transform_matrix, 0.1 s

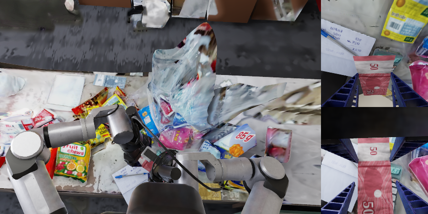R 286 14 86, 27 42 -87, 85 -53 0, 80. L 312 58 86, -14 -22 -97, 86 -52 0, 64. Camera 71 -12 1100, 42 1 -91, 5 -100 1
right matrix: 0.460 0.847 0.266 0.286 0.733 -0.531 0.425 0.014 0.501 -0.001 -0.865 0.086; gripper: 0.080
left matrix: 0.499 0.856 -0.139 0.312 0.827 -0.518 -0.221 0.058 -0.261 -0.005 -0.965 0.086; gripper: 0.064

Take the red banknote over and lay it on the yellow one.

right matrix: 0.460 0.848 0.263 0.287 0.733 -0.530 0.427 0.016 0.502 -0.003 -0.865 0.082; gripper: 0.077
left matrix: 0.498 0.856 -0.139 0.312 0.827 -0.517 -0.222 0.058 -0.261 -0.004 -0.965 0.087; gripper: 0.054
